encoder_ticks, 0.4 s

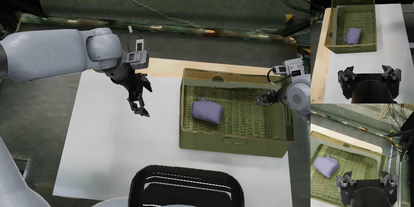R joints 49 34 -107 104 115 -28 27, 545 -301 200, 48 -2 -88, 29 -94 18, 89. L joints 134 51 -77 -94 -62 23 37, 471 87 201, -1 -39 -92, -100 -3 3, 90. Camera 4 19 1130, 45 5 -89, 11 -99 0
2607,2429,829,3234,3351,1724,2352,89,3570,2630,1175,982,1345,2304,2467,90

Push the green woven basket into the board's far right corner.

2632,2420,803,3248,3351,1727,2345,90,3545,2625,1201,966,1337,2299,2460,90
